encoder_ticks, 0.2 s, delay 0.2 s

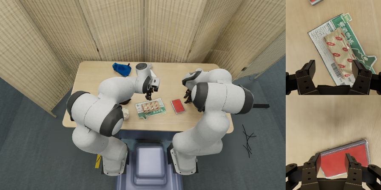R joints -3 7 -11 -148 30 143 8, 394 -316 74, -6 30 -95, -100 4 8, 40. L joints -23 -2 -8 -143 -20 141 43, 388 -24 173, -7 -20 -98, -97 24 2, 60. Camera -141 31 1173, 47 1 -88, -1 -100 -1
2011,2127,1920,359,2387,3680,2135,40,1786,2023,1954,424,1819,3654,2538,60

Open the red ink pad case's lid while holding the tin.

1971,2171,1928,422,2416,3586,1880,40,1721,2238,1901,609,1814,3726,2464,60
